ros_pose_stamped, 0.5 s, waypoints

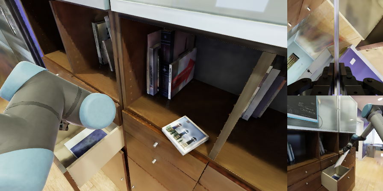R 571 -50 45, -1 85 -53, -68 -39 -62, 6. Camera 458 -510 430, 59 49 -64, 64 -77 0
pose: {position: {x: 0.5711, y: -0.0496, z: 0.0454}, orientation: {x: -0.814, y: 0.315, z: 0.184, w: 0.451}}
gripper: {position: 0.0055}

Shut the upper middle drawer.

pose: {position: {x: 0.5813, y: -0.0486, z: 0.0079}, orientation: {x: -0.819, y: 0.312, z: 0.178, w: 0.446}}
gripper: {position: 0.0004}
